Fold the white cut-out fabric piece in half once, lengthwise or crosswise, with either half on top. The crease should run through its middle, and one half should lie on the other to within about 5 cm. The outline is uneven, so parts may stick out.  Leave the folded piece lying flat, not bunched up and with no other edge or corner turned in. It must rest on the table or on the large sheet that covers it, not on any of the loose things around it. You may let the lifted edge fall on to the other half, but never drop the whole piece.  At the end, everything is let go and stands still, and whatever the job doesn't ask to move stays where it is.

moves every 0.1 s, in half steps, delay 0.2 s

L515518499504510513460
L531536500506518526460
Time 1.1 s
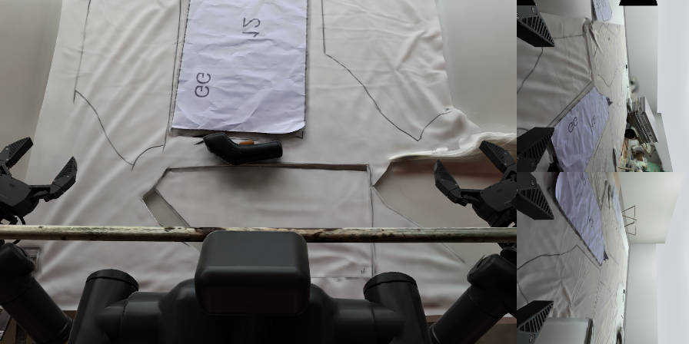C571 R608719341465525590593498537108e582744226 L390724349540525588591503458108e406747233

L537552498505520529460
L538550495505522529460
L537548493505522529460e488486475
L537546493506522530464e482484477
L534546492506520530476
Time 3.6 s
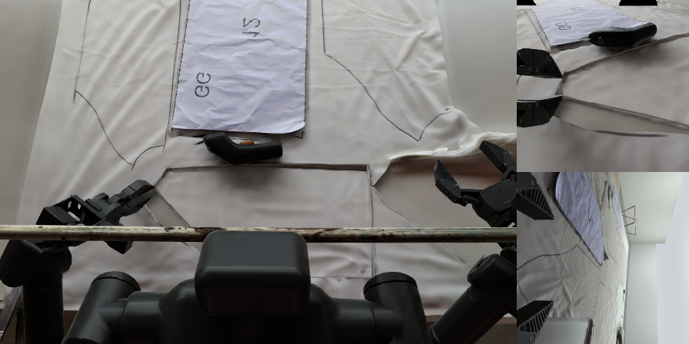C571 R608719341465525590593498537108e582744226 L432762330546568557462573443027e397737220

L510504488503508510500
L514504487502508508500
L509506491502506508500
L509504491502506508500
L509504491502504508500
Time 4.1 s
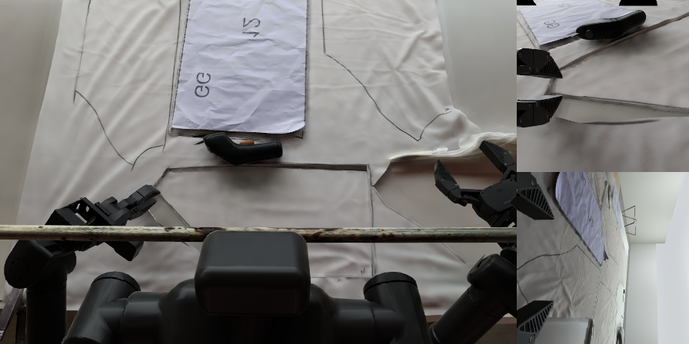C571 R608719341465525590593498537108e582744226 L435763328544571556453571447027e397736219

L508504489502504508500
L508502489501506506500
L505502493
hold
hold
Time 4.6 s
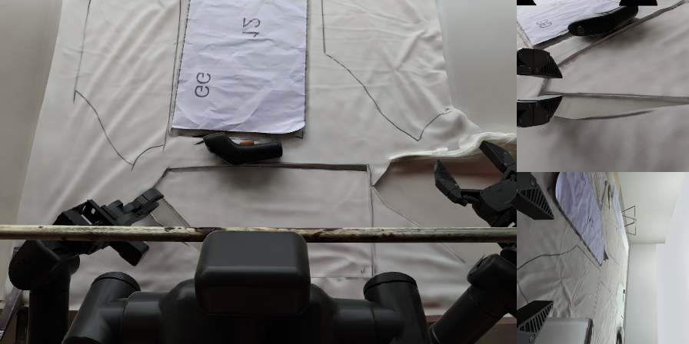C571 R608719341465525590593498537108e582744226 L437764326541572555447568450027e397736219

hold
L502506508493500508500
L503510516486500516500
L509504522486502518500
L509504522486502518500
L508506516492502511500
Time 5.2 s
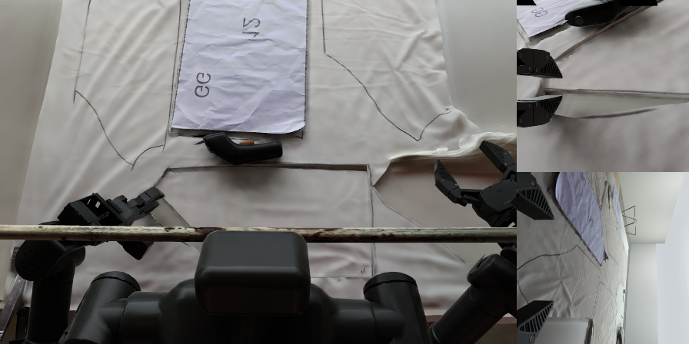C571 R608719341465525590593498537108e582744226 L437766327535580549442560445027e394736223

L508508507
L501514502500500500487
L499512503502498499487
L500510500500498500489
L502506499499500498495
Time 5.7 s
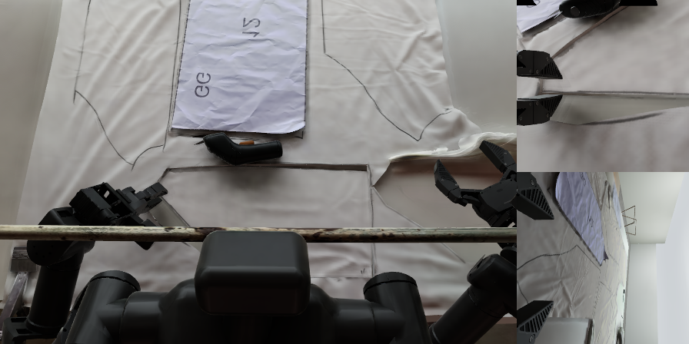C571 R608719341465525590593498537108e582744226 L438768330530584545437553443021e391736231

L500502500499500498494
L498502501500500500495
hold
hold
hold
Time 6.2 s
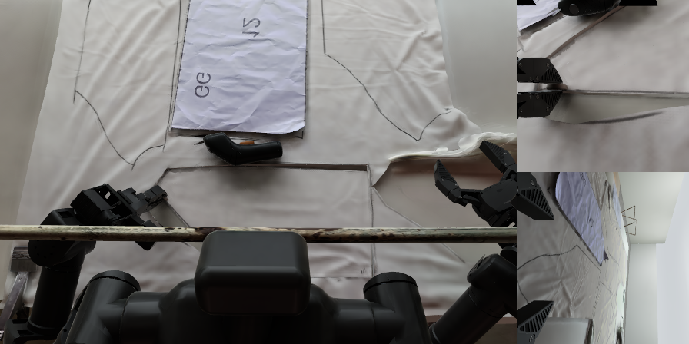C571 R608719341465525590593498537108e582744226 L438769330530584545438553443010e391737229

hold
L500490500516500497500
L502478499531502491500
L501476493533504490500
L499476494534504492500
L499476494533506490500
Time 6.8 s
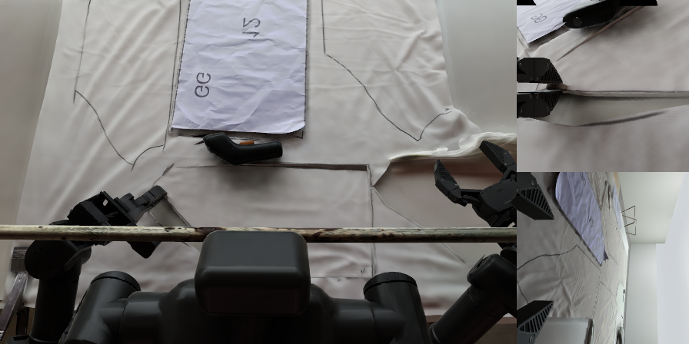C571 R608719341465525590593498537108e582744226 L439766330535575557439564453010e396736222

L501476493532506489500
L498490496517502494500
L495500498e502494490
Le492494497
hold
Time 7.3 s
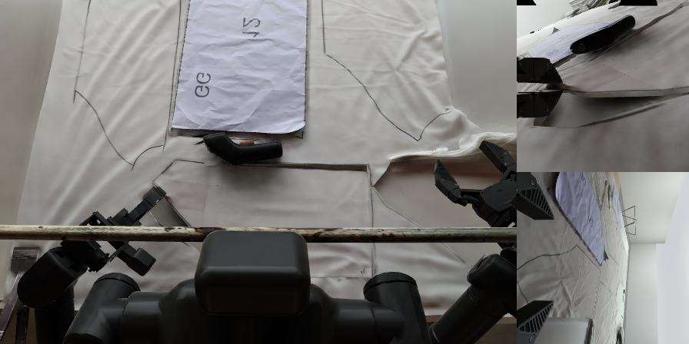C571 R608719341465525590593498537108e582744226 L439762329542556571443578472010e406736210

hold
hold
L499496489508500498500
L499492480512498497500
L498496477509496496500
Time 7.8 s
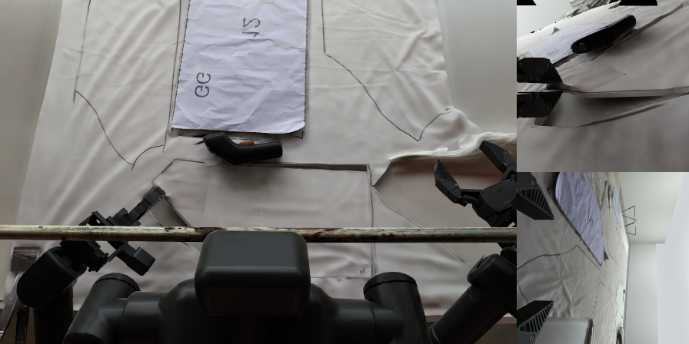C571 R608719341465525590593498537108e582744226 L439761329542555572443578474010e405735209

L498488474511498495500e520466450
L498482468514496493500e520454441
L498492477507498496500
L497500490
hold
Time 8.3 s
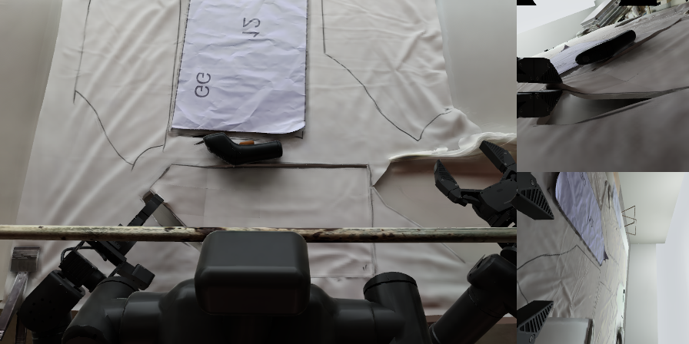C571 R608719341465525590593498537108e582744226 L439758323543544579448583482010e413730198

hold
hold
hold
L506468495513504494500
L511436490527508487500
L516422492531510485500e496470478
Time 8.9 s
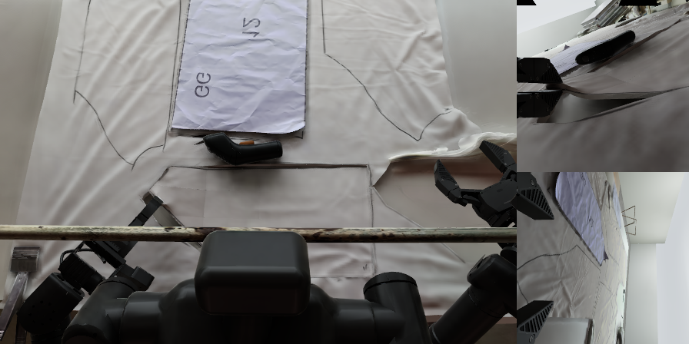C571 R608719341465525590593498537108e582744226 L439757322544542579449584484010e413728197

L523416498529514486500e477468485
L540418496526516485500
L551416500529516482500
L567416501529516482500e495504504
L580418501529516482500e490502507
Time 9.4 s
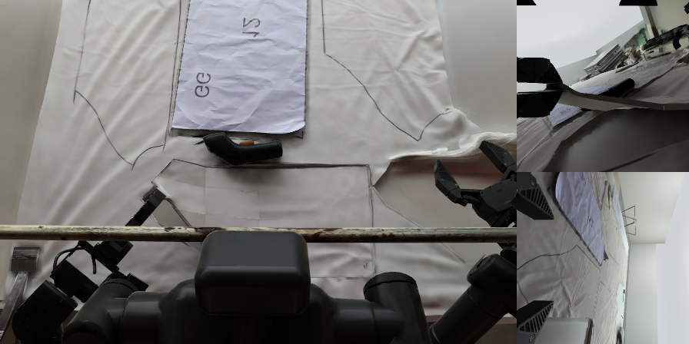C571 R608719341465525590593498537108e582744226 L446736321558513580462592512010e413725194

L596430496527520482500
L600436496525520483500
L590450498523516489500e495528527
L580464499519514493500e483516524
L576472496514516493500
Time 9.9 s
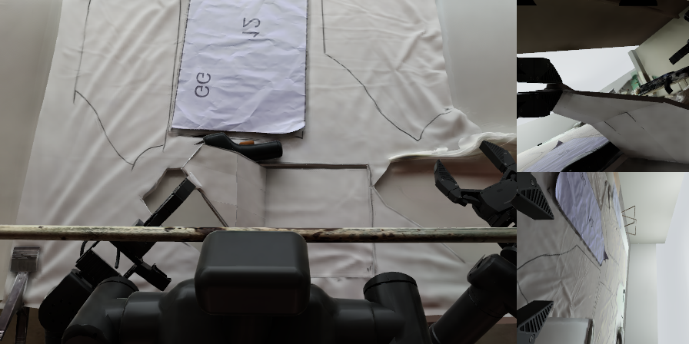C571 R608719341465525590593498537108e582744226 L467718321569485571479589539010e414730198

L547480497511510495500
L548488499510508497500e485510520
L564496500512508501500e481514529
L578494495512512501500
L551490495508510498500
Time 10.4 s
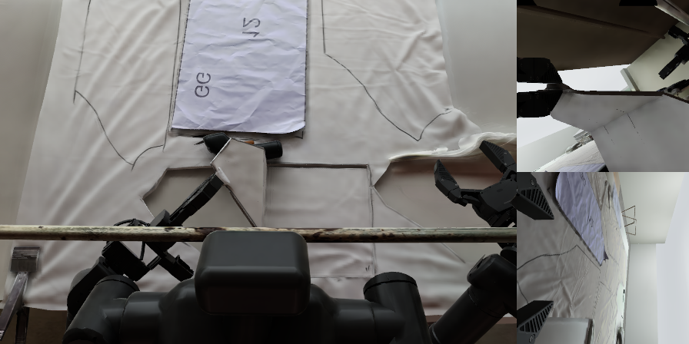C571 R608719341465525590593498537108e582744226 L482714322575476562485585551010e411734204

L547500497508508503500
L562514499508510507500e487522542
L571512499510512506500e485526552
L547508500507508505500
L547508500505510506500
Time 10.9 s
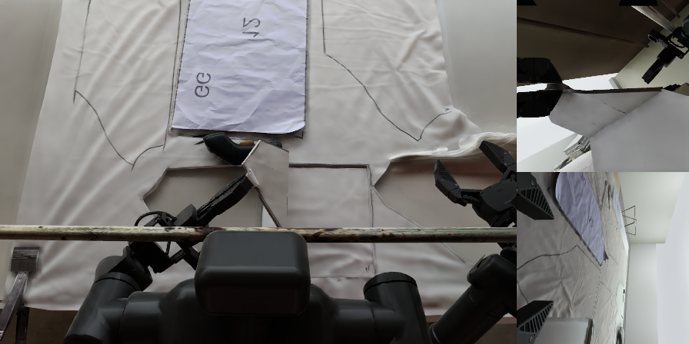C571 R608719341465525590593498537108e582744226 L498716321581475553486580559010e411740213

L561520502510514511500
L570522502511516513500
L545510500506510508500e492516548
L544508499507512510500e488514562
L560520500509518518500
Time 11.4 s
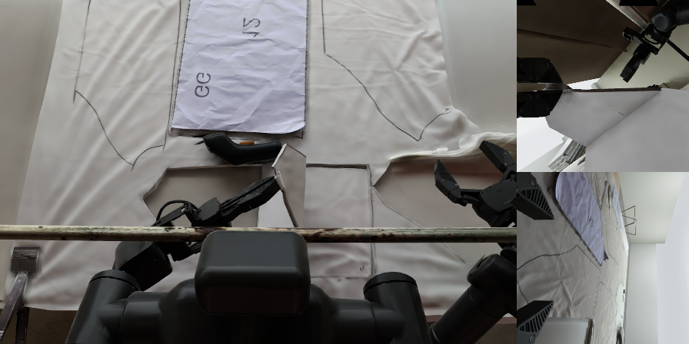C571 R608719341465525590593498537108e582744226 L512721321588479543486575565010e412747226

L554516501508516516500
L552510501507516519500
L561514502507520528500
L563508502506522530500
L559508502506520530500
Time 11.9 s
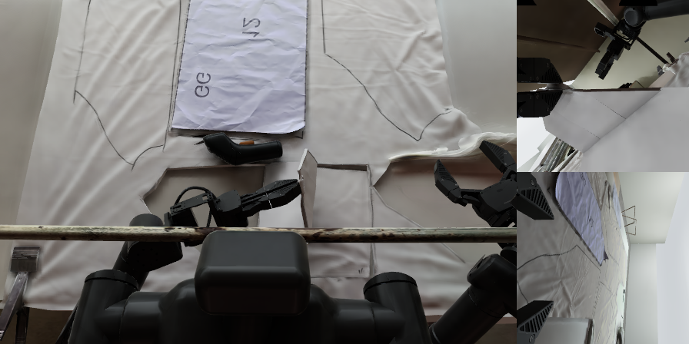C571 R608719341465525590593498537108e582744226 L525726320595493529483569570010e412751245

L538500504504510518500
L530500503503508514500
L534510501501510520500e513480582
L535504503501510520500e511474586
L521502503502506513500
